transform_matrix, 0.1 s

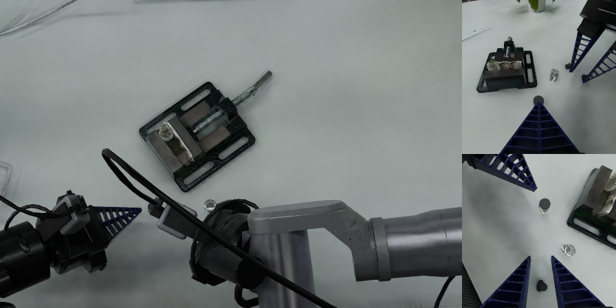R 324 59 56, 26 41 -88, 89 -46 4, 32. L 363 159 62, 39 -84 -38, -90 -44 5, 0. Camera 189 20 1012, 26 -1 -96, -5 -100 0
right matrix: 0.385 0.886 0.257 0.324 0.787 -0.461 0.410 0.059 0.482 0.044 -0.875 0.056; gripper: 0.032
left matrix: 0.204 -0.897 0.391 0.363 -0.321 -0.439 -0.839 0.159 0.925 0.046 -0.378 0.062; gripper: 0.000

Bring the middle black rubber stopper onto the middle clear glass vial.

right matrix: 0.357 0.915 0.189 0.319 0.861 -0.401 0.313 0.043 0.362 0.051 -0.931 0.059
left matrix: 0.205 -0.897 0.392 0.363 -0.323 -0.440 -0.838 0.159 0.924 0.045 -0.380 0.062
